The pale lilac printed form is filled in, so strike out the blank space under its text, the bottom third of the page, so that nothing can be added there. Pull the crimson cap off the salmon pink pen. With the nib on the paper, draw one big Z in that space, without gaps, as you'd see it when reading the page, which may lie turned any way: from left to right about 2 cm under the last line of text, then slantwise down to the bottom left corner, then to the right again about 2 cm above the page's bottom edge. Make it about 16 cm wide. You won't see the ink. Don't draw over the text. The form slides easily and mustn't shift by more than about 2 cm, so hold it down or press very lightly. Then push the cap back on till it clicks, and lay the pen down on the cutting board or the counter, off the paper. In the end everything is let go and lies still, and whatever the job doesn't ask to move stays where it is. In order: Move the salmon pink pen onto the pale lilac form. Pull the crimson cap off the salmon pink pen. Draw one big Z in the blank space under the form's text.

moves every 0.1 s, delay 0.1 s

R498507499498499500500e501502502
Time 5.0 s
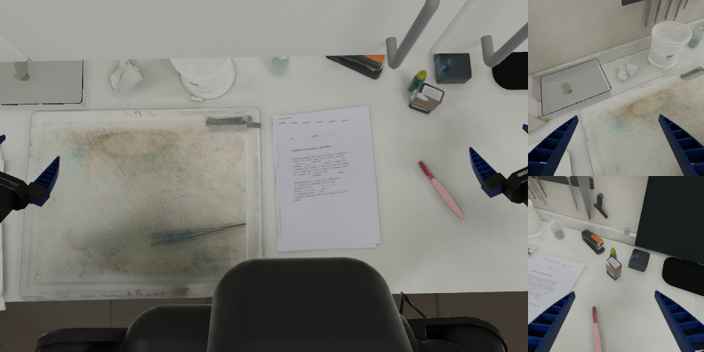C579 R599723311469557576592500538102e611670194 L392726309530559575593501462102e403710206

R491527495493497499500e502508509
R483551490487493497500e503514517
R478567485482490494500e504518525
R480573481479490492500e504519530
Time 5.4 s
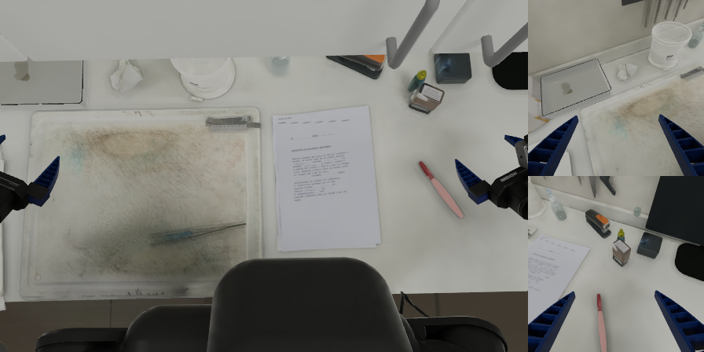C579 R595742307467571562589501545102e612674200 L392726309530559575593501462102e403710206

R484569478479490490500e503518532
R491559479481490488500e502515530
R497544484485492489500e502511526
R500525491491495492500e501506517
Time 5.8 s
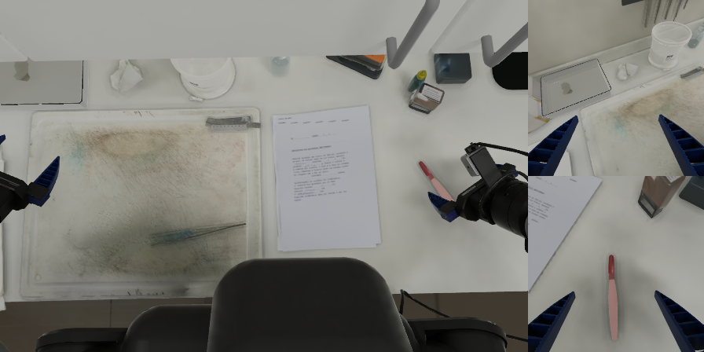C579 R592766298474590537583501556102e613680209 L392726309530559575593501462102e403710206

R500509497497498497500e500502507
hold
hold
hold
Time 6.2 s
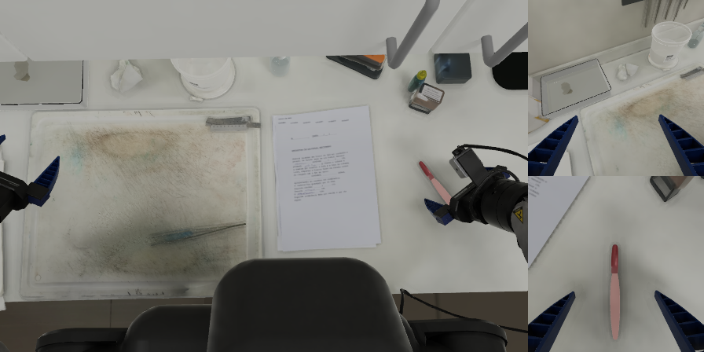C579 R592768297476591534582500557102e613681212 L392726309530559575593501462102e403710206

hold
R501502500500500499460
R501504500500500499460
R499505500500500500460
R499505500500500501464
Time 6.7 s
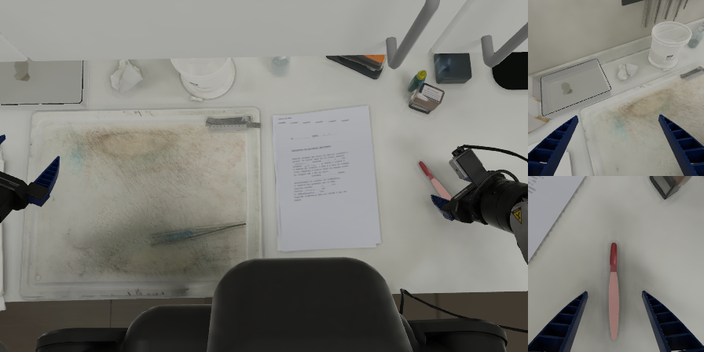C579 R592770297477591534582500557058e613682213 L392726309530559575593501462102e403710206

R499506500500500500476
R499504500500501500490
R498503500
R499504501
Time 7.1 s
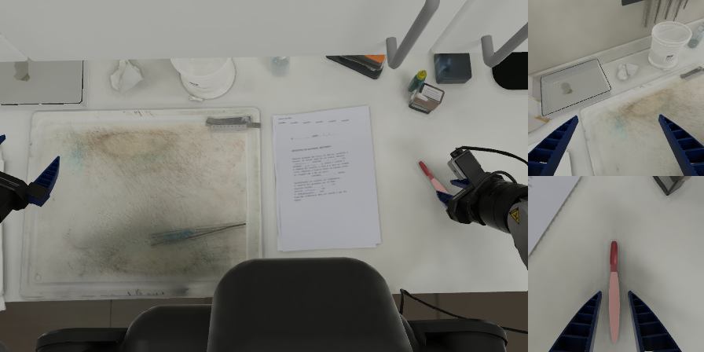C579 R592771297477591534582500557034e612683213 L392726309530559575593501462102e403710206

R499506500
R499505501
R499505500
R499503501
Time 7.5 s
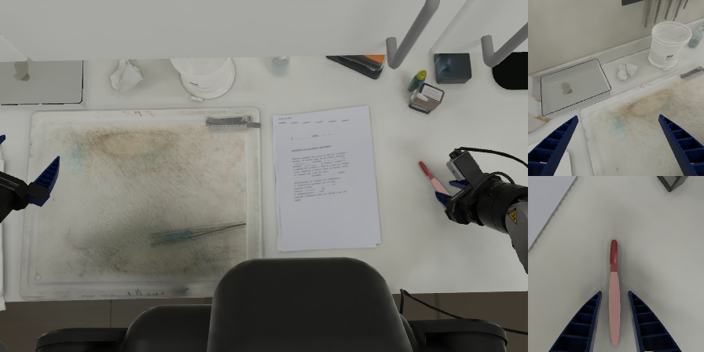C579 R592773297477591534583500556034e612684213 L392726309530559575593501462102e403710206

R499504500
R499505501
R499505500
R499505501
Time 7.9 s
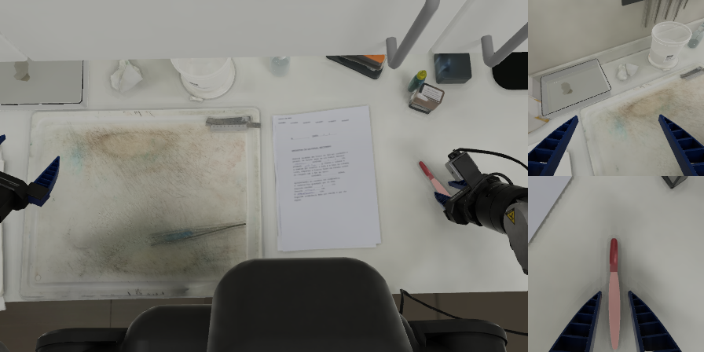C579 R592775296477591534583500556034e611685213 L392726309530559575593501462102e403710206

R499505501
R499505501
R499505501
R499505500
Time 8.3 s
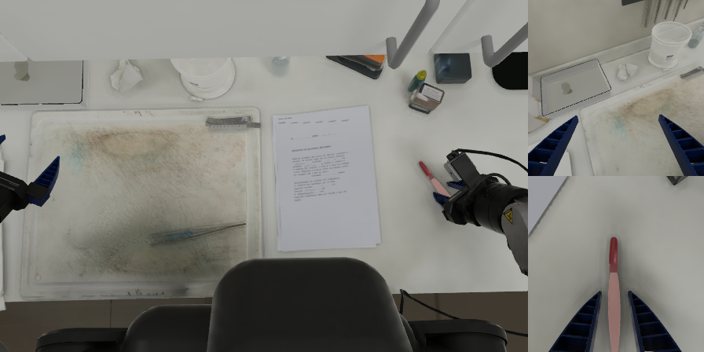C579 R592777297477591534583500556034e611686213 L392726309530559575593501462102e403710206

R499505500
R499504501
R499503501
R499502499
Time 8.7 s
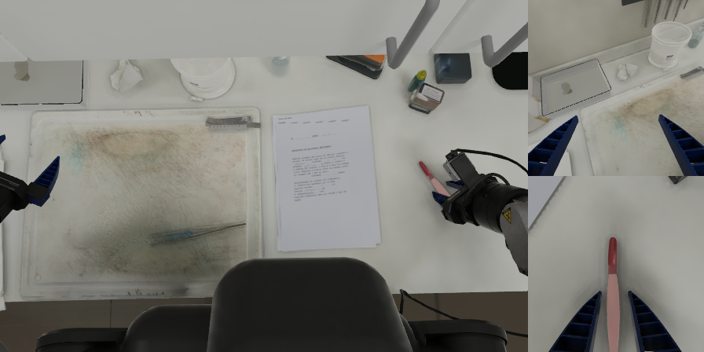C579 R592778297477591534583500556034e610686214 L392726309530559575593501462102e403710206

R500500500
hold
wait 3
R500500500500500500466
R500500500500500500466
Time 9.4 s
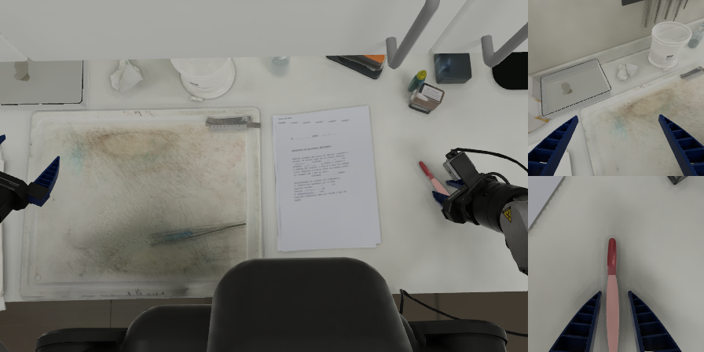C579 R592778297477591534583500556021e610686214 L392726309530559575593501462102e403710206

R500500500500500500480
R500500500500500500494
R500500500500500500494
R500500500500500500494
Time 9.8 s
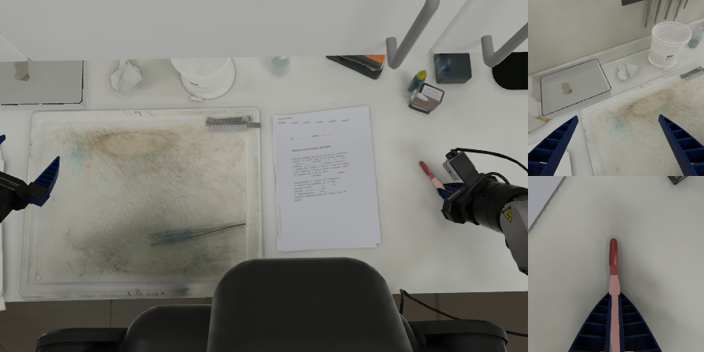C579 R592778297477591534583500556007e611685214 L392726309530559575593501462102e403710206

R500480500
R500460500
R501469502
R501490500
R500500498
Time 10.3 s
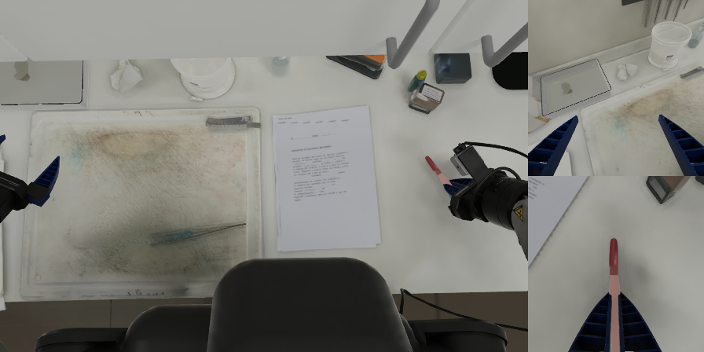C579 R592768298477591534583500556007e613681213 L392726309530559575593501462102e403710206

hold
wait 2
R495501501e499501501
R483503504500497501494e499505506
R466506509500494503494e497510514
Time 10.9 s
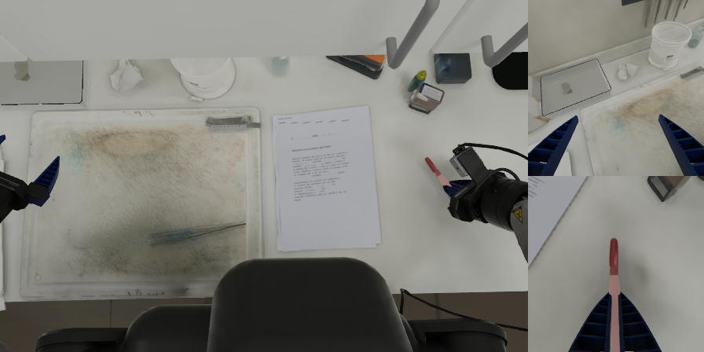C579 R590769298477591533582500557007e613682215 L392726309530559575593501462102e403710206

R450508514500491505494e495515522
R438508515500488505494e493517530
R430507515500486504494e491517536
R424504513500484504494e489516541
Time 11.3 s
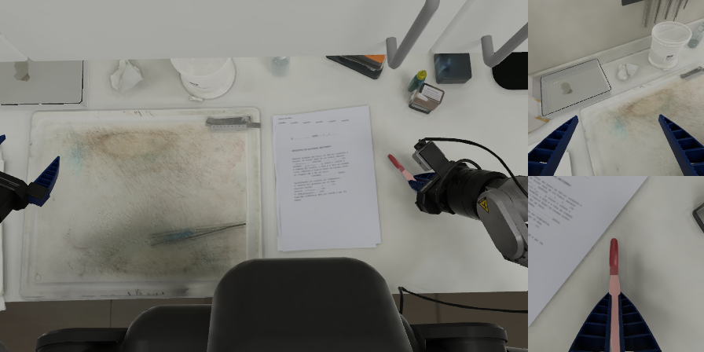C579 R568772302467590528572505569007e610687225 L392726309530559575593501462102e403710206

R423502511500482502494e487513544
R427500508501481500494e486510546
R433497504502480499494e485505544
R443497501502481498494e485502541
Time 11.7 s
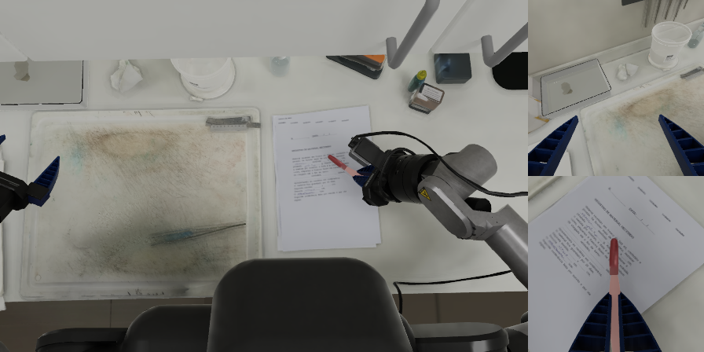C579 R540773304460590519553505585007e605691241 L392726309530559575593501462102e403710206

R453497500502484497494e485499537
R464498499502487497494e487497531
R475498498502489497494e490496523
R485499499502493498494e494498514
